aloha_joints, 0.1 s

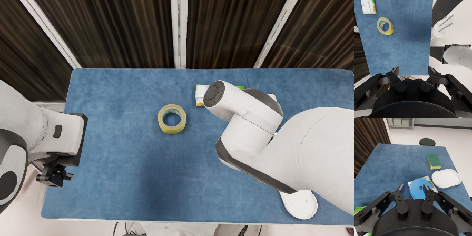R joints 8 15 2 -134 -54 125 93, 477 -300 112, -1 -67 -74, -100 -4 5, 55. L joints -1 -40 0 -153 0 112 44, 331 243 316, 0 0 -100, -100 1 0, 85. Camera 224 -13 849, 36 3 -93, 3 -100 -2
[-0.014, -0.703, -0.005, -2.670, -0.005, 1.960, 0.776, 1.00, 0.133, 0.254, 0.034, -2.339, -0.940, 2.175, 1.616, 0.65]

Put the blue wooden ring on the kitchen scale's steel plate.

[-0.014, -0.703, -0.005, -2.670, -0.005, 1.960, 0.776, 1.00, 0.135, 0.240, 0.034, -2.355, -0.943, 2.170, 1.603, 0.65]
